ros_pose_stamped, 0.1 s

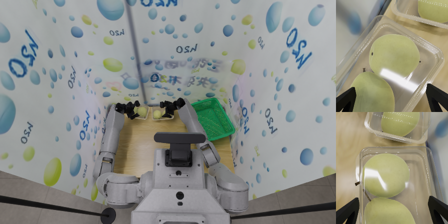R 667 101 87, 9 68 -72, 99 2 15, 84. L 659 321 89, 40 -43 -81, -86 -49 -16, 84. Camera -115 30 1343, 53 2 -85, 3 -100 -1
right_pose: {position: {x: 0.6670, y: 0.1008, z: 0.0871}, orientation: {x: -0.629, y: -0.683, z: -0.304, w: 0.212}}
right_gripper: {position: 0.0844}
left_pose: {position: {x: 0.6591, y: 0.3209, z: 0.0894}, orientation: {x: 0.809, y: -0.499, z: 0.298, w: 0.084}}
left_gripper: {position: 0.0837}

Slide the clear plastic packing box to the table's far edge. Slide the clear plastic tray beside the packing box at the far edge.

right_pose: {position: {x: 0.6707, y: 0.0975, z: 0.0834}, orientation: {x: -0.634, y: -0.680, z: -0.304, w: 0.208}}
left_pose: {position: {x: 0.6588, y: 0.3201, z: 0.0825}, orientation: {x: 0.812, y: -0.498, z: 0.293, w: 0.083}}
left_gripper: {position: 0.0836}
